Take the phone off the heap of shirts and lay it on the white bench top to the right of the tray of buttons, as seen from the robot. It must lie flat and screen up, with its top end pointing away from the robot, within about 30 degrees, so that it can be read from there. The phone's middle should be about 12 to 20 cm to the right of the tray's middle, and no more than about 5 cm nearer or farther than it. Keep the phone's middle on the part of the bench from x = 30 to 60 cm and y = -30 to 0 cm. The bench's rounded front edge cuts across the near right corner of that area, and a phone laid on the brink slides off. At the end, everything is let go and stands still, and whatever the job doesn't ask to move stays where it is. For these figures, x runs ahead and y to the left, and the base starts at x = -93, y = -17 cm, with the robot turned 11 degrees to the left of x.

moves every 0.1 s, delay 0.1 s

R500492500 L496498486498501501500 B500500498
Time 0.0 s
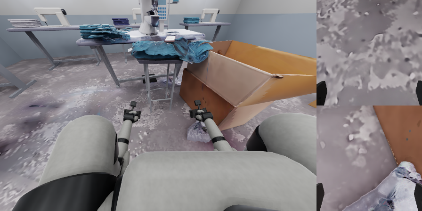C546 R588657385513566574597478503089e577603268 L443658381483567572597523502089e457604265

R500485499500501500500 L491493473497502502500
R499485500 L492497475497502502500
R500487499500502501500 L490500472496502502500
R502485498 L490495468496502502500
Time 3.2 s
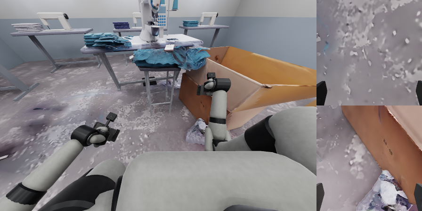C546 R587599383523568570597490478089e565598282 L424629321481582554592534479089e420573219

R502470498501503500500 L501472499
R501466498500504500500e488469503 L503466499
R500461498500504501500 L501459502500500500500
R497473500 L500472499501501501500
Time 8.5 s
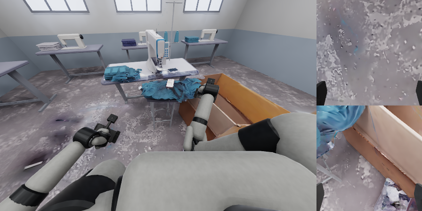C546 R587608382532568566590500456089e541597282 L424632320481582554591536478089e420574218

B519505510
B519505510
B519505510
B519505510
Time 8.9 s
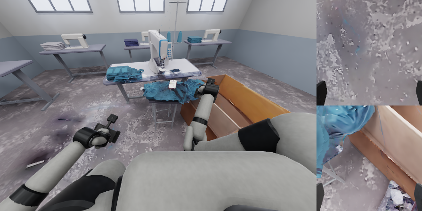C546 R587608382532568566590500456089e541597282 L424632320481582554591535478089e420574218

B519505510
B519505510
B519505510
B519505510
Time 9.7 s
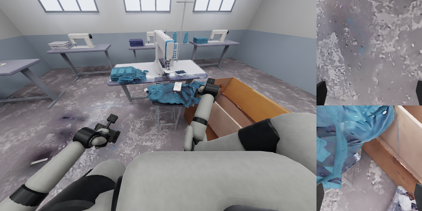C546 R587608382532568566590500456089e541597282 L424632320481582554591535478089e420574218

B519505511
B519505510
B519505510
B519505510
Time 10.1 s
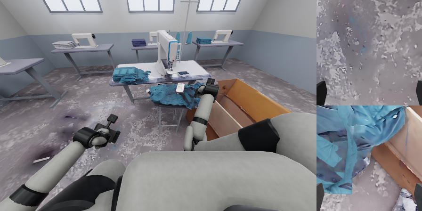C546 R587608382532568566590500456089e541597282 L424632320481582554591535478089e420574218

B519504510
B519504510
B519505510
B519505510
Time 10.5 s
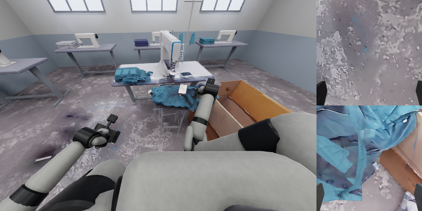C546 R587608382532568566590500456089e541597282 L424632320481582554591535478089e420574218

B519505510
B519505510
B519505510
B519505510
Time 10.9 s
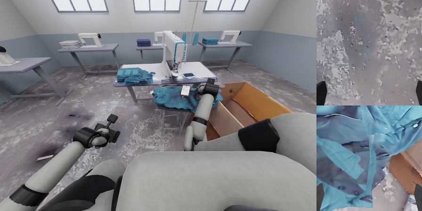C546 R587608382532568566590500456089e541597282 L424632320481582554591535478089e420574218

B519505510
B519505510
B518505510
B518505510
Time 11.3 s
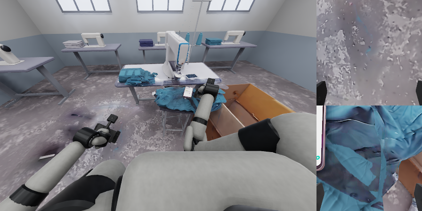C546 R587608382532568566590500456089e541597282 L424632320481582554591535478089e420574218

B518504510
B519504510
B519504510
B519505510
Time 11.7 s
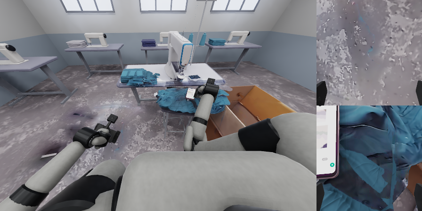C546 R587608382532568566590500456089e541597282 L424632320481582554591535478089e420574218

B519505510
B519505510
B519505510
B519505510
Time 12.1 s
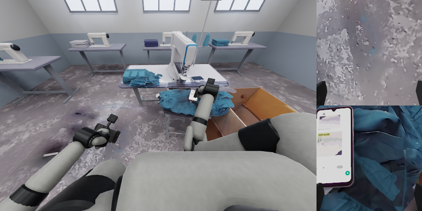C546 R587608382532568566590500456089e541597282 L424632320481582554591535478089e420574218

B519505511
B519505511
B519505510
B519505510
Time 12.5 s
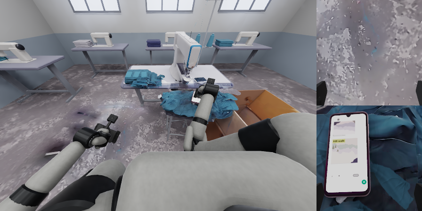C546 R587608382532568566590500456089e541597282 L424632320481582554591535478089e420574218

B519504510
B514503507
B509502504
hold
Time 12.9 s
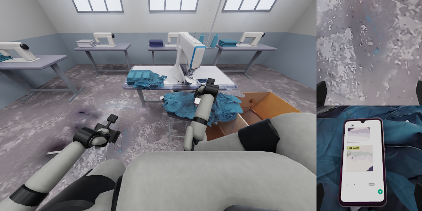C546 R587608382532568566590500456089e541597282 L424632320481582554591535478089e420574218

hold
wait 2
R504508512498500500500
R508515523496500499500
R507511519497500499500
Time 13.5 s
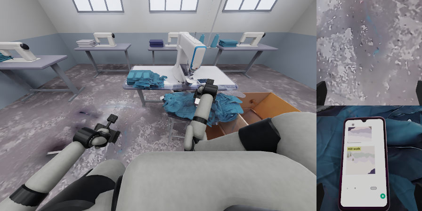C546 R588613384533570563590498456089e541596284 L424632320481582554591535478089e420574218

R503504518498499500500
R505507517498500500500
R505509515497500499500
R503506513
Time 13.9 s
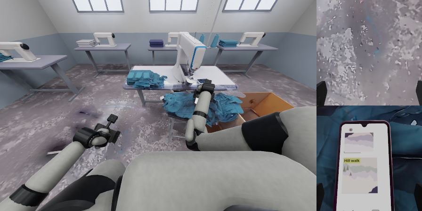C546 R591618391533573560590495457089e543592290 L424632320481582554591535478089e420574218

R503501509499500499500
R504500506
R503502505
R503504504499501500500
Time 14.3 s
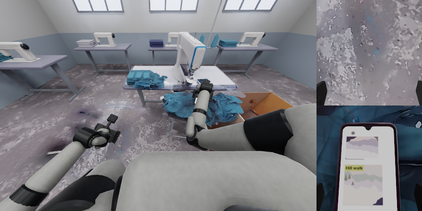C546 R591620394533574559590494458089e544589292 L424632320481582554591535478089e420574218

R503504504
R503502505
R502501505500500499500
R502501503
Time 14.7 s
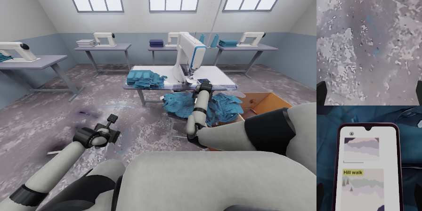C546 R592623396533575558590494457089e544588294 L424632320481582554591535478089e420574218

R502499502
R503497501
R502497500e497495502
R502498500
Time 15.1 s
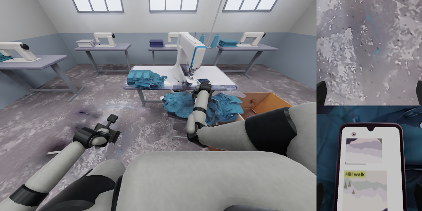C546 R592624396533575558590493458089e545587294 L424632320481582554591535478089e420574218

R501498501
R499497502
R499498501
hold
